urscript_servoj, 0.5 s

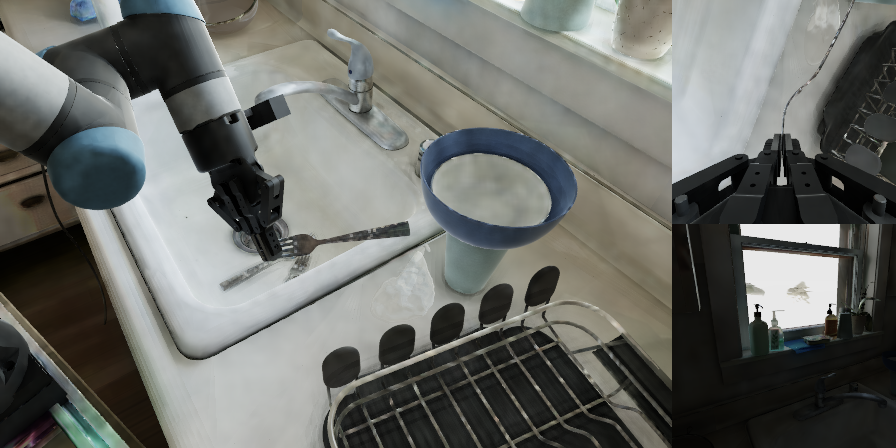R joints -208 -88 143 -156 -128 -37, 325 -191 107, -16 -61 -78, 15 -79 59, 3. Camera 78 -499 557, 53 43 -73, 63 -77 0
servoj([-3.6268, -1.5274, 2.4926, -2.7219, -2.2303, -0.6473])
rq_move(247)

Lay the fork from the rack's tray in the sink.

servoj([-3.3469, -1.5883, 2.4557, -2.5696, -1.8587, -0.4379])
rq_move(254)
